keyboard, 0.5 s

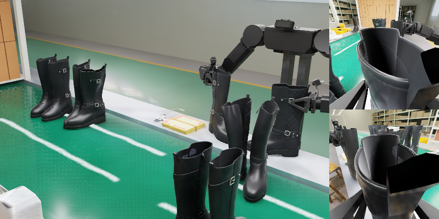R 271 512 1794, 22 12 -97, -98 4 -22, 51. L 561 513 1512, -87 8 48, 48 -1 88, 53. Base. Camera 769, 0 34 94, 100 0 0

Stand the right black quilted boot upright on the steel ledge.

R> d1 f1 w1 x42 L> x41
